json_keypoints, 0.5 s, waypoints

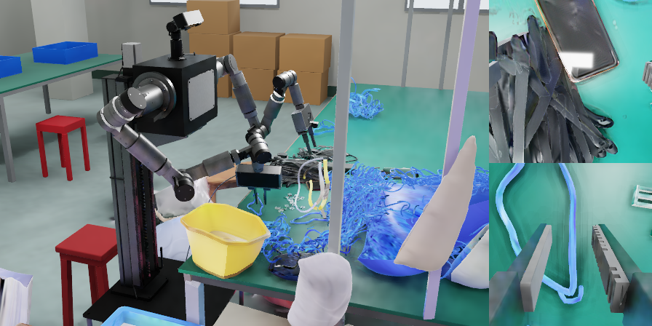R 285 79 43, -7 42 -91, 99 16 0, 25. L 400 407 164, 32 1 -95, 3 -100 0, 92. Camera 847 -1682 869, -32 88 -34, 94 34 0
{"right": {"points": [292.6, 28.6, 151.1, 262.5, 75.4, 42.4, 307.0, 82.7, 42.6]}, "left": {"points": [360.8, 405.7, 277.3, 401.5, 350.6, 164.0, 398.0, 462.5, 163.6]}}

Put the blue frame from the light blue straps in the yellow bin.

{"right": {"points": [293.1, 28.4, 165.3, 263.2, 75.1, 56.6, 307.2, 82.2, 56.7]}, "left": {"points": [360.9, 405.8, 277.3, 401.7, 350.5, 164.1, 398.2, 462.4, 163.6]}}
